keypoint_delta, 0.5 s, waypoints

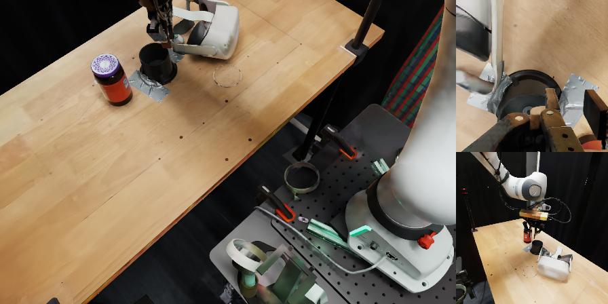R -145 615 614, 9 99 -4, -12 -3 -99, 27. Camera 770, 0 89 45, 100 0 0

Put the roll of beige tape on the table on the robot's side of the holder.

R659495393570486455521485458
